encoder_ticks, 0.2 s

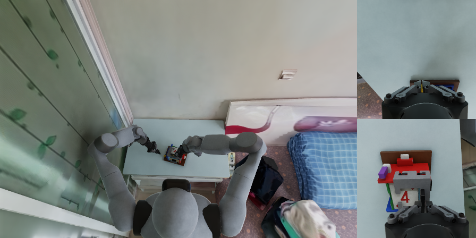R joints 43 67 -102 99 -88 22 4, 459 44 103, 11 47 -88, -97 26 1, 8. L joints -37 -57 119 -67 118 22 -51, 494 163 42, -14 -52 -84, 97 -26 0, 4. Camera -103 -24 1396, 56 3 -83, 3 -100 -2
2541,2808,884,3176,1046,2301,2096,8,1625,1396,3402,1281,3395,2298,1472,4

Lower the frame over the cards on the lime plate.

2542,2810,883,3163,1043,2302,2105,0,1625,1396,3402,1281,3395,2298,1472,3
